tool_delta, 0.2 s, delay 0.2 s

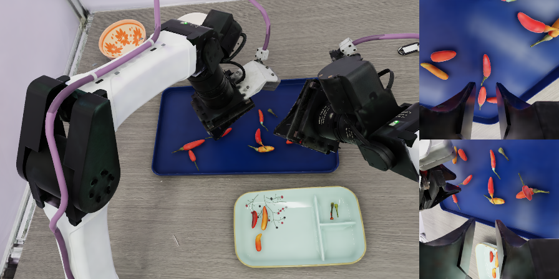R 15 610 326, -49 65 58, 76 65 -9, 27. L -123 666 381, 13 99 4, 43 -2 -90, 28. Camera 704, -18 87 46, 98 20 0

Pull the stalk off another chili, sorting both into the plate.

R500500500500500500501 L509499515502504499501
